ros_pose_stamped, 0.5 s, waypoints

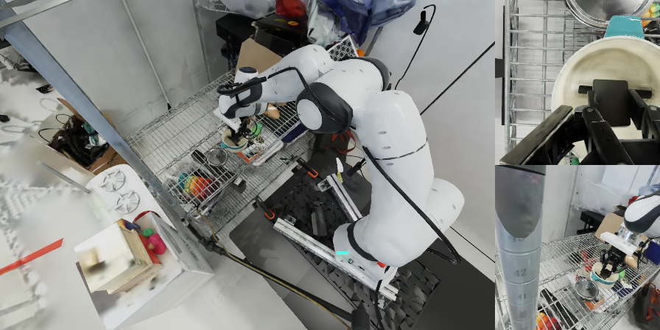R 650 17 53, -5 26 -96, 99 12 -2, 35. Camera 145 370 961, 35 -29 -89, -64 -76 0
pose: {position: {x: 0.6497, y: 0.0173, z: 0.0526}, orientation: {x: -0.656, y: -0.742, z: -0.083, w: 0.108}}
gripper: {position: 0.0347}

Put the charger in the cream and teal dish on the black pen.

pose: {position: {x: 0.6566, y: 0.0217, z: 0.0388}, orientation: {x: -0.658, y: -0.742, z: -0.085, w: 0.097}}
gripper: {position: 0.0000}
